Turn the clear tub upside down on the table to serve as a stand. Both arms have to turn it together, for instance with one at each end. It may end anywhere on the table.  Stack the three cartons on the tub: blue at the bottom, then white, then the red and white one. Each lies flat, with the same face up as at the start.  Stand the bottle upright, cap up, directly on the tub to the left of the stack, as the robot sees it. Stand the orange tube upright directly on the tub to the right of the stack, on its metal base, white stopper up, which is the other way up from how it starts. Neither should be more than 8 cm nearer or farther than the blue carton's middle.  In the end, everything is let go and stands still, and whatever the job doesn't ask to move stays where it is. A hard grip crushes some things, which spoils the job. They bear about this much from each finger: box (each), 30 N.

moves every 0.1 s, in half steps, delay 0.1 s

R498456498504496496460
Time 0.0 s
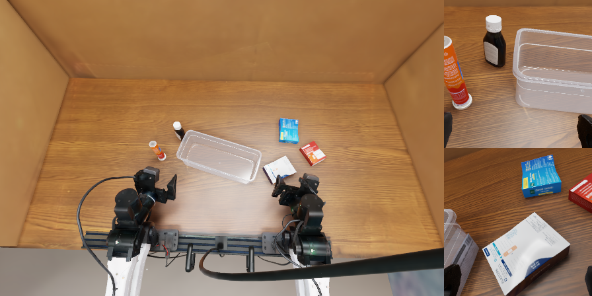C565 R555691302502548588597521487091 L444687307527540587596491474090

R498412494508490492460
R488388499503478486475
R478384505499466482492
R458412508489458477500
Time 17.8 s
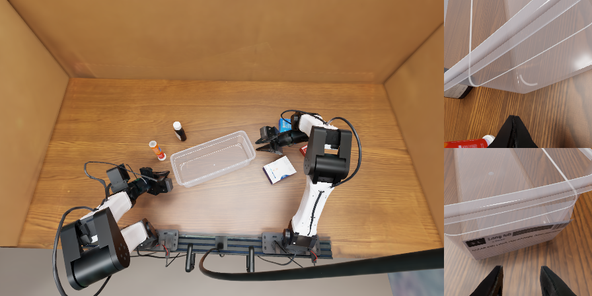C565 R529708343415552499495494600029 L440709316559553561516566427000

R500496504
R500496504
R500498504
R500496504
R500496504
R500496504
R500498504
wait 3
R486498497500496500470 L518500495500508500500
R473498491500492500470 L536500492500516500500
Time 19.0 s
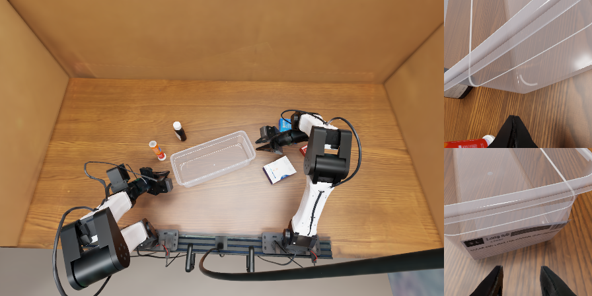C565 R529708343415553499494493600008 L440709316559553561516566427000

R461500488500488500492 L549500487500522500500
R459500486500486500500 L553502485500524500500
R461500486500490500500 L550502491500518500500
R461500486 L546502499498512500500
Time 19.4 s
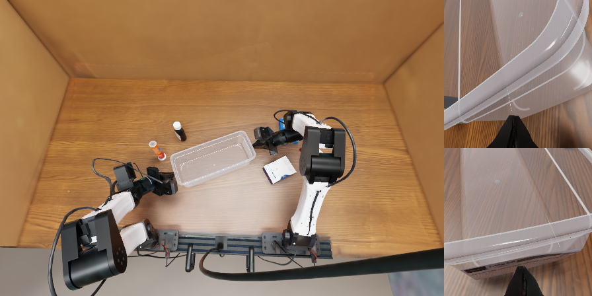C565 R522708341416553493487492599000 L448709314566553554506567426000

R463496482 L542500502496506498500
R454490467492498504500 L546496499494506492500
R454476459488496507500 L542482494493508488500
R451464457487492511500 L539468488495512486500
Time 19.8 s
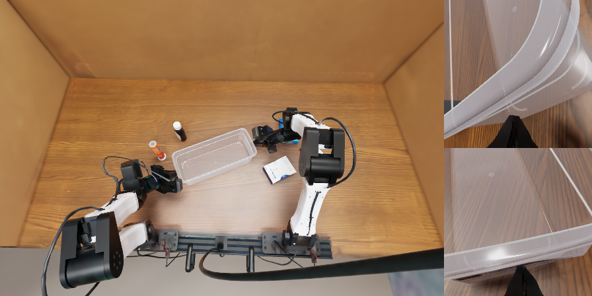C565 R523709344418557498490488599000 L449710317560557556505567426000

R448428459483490515500 L537430488497518478500
R448392465481488519500 L536394496498520472500
R443364485485486523500 L535356512506522468500
R442354497491486527500 L530332526516522463500
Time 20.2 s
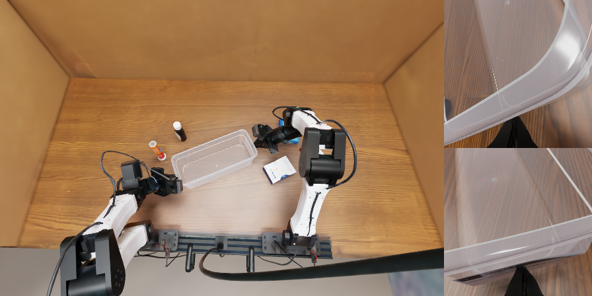C565 R523700341419557488488504599000 L449705312561563549508556418000

R440374499485492527500 L530344526510516455500
R440404499473498526500 L531364520501510448500
R444446493457510518500 L535396512487500445500
R447478491445520511500 L536418506475494441500
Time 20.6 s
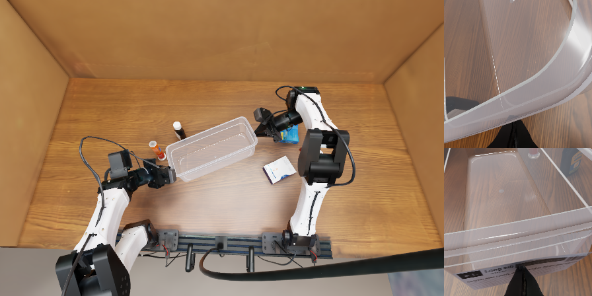C565 R522684344417553484488511599000 L448692316565558550519551416000

R449490485422534504500 L538432502456482434500
R449486483404544499500 L538434502444472427500
R449484483392552496500 L538434504435464422500
R449484483386556494500 L538434504429460418500
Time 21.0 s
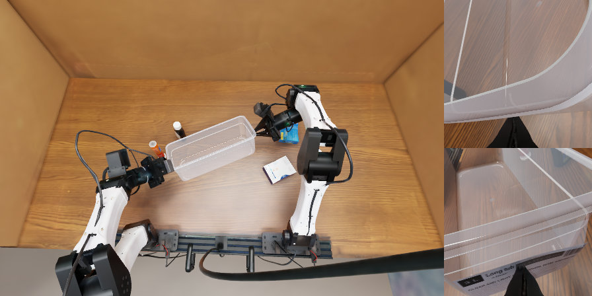C565 R522684344417553484510545589000 L448692315565557549548519414000

R451486483381558493500 L538436502427460416500
R451486481381558493500 L538436502427458416500
R451486481381558493500 L538436502427458416500
R451486481381558493500 L538438500425458418500
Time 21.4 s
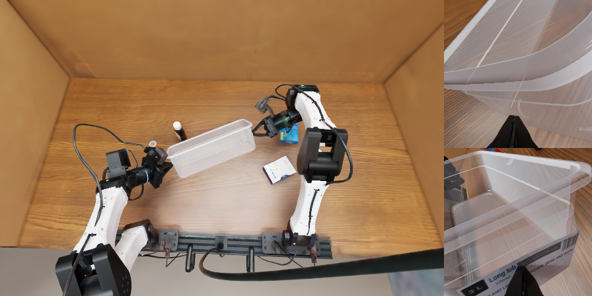C565 R522685344416552483537576554000 L449691315566557549570476433000

R451486481381558493500 L538440500425458418500
R451488481379558493500 L538442500425458420500
R453488481379558493500 L538444498425460420500
R453488481379558493500 L538444498425460420500
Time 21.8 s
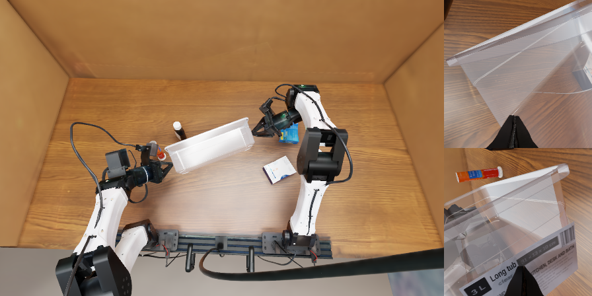C565 R522685344416552483553585497000 L449690316566557549573435477000

R453488481379560491500 L538446498425460420500
R453488483379560491500 L538446498425460420500
R453488483379560491500 L540444496425460420500
R453488481379558493500 L542442496425460418500
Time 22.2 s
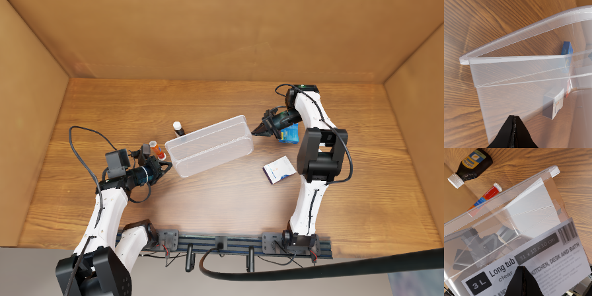C565 R522685344416552483549557434000 L449690316565558549546418535000

R453488481379558493500 L544442496425460418500
R453488481379558491500 L546442495425462416500
R453488483391552494500 L546440495436468424500
R453488483404546497500 L546440495446476429500
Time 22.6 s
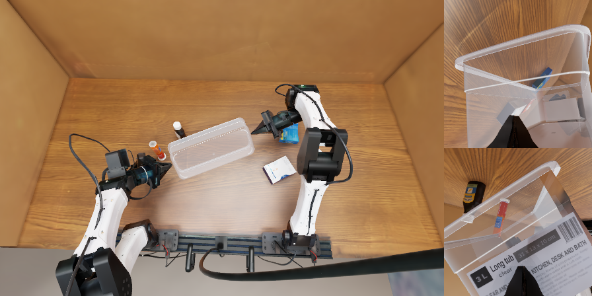C565 R522685344416552483530517406000 L449690316565558549509430571000

R453512481425538492500 L546464497457484442500
R453536481441532487500 L546488497461490452500
R452550473449526481500 L544512496462494460500
R452544463451522479500 L543532488458494464500
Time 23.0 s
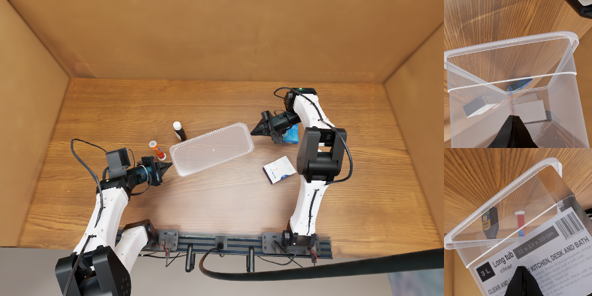C565 R522693346419557486506484401000 L449691318565558549479452585000

R452530461457522476500 L543536484458494468500
R452522461461522478500 L543532486458494470500
R450508461469516486500 L541524488469500476500
R450504461478508495500 L539518490481506479500
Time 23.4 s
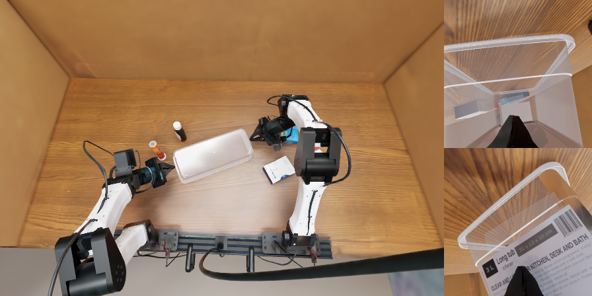C565 R523703345429570487488471405000 L449700318564564543466473590000

R462492466484502503500 L525502485493510480500
R476486471486498509500 L513490479499514482500
R489480477489498513500 L499482484503510482500
R497480488495500512500 L488478497507506486500
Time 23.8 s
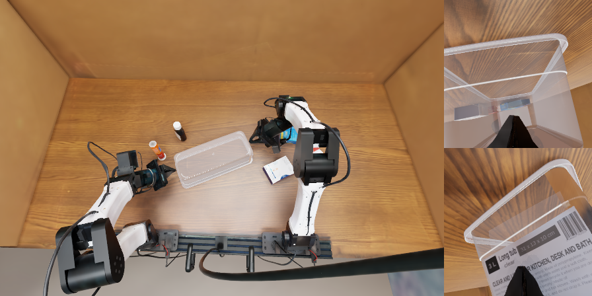C565 R522704343431571484485464408000 L449703315566564540464481591000

R506484502501502512500 L482480505509502489500
R510490503500502508500 L484484509508502494500
R514494503 L485486511508500498500
R520498505500504504500 L483488513506498498500
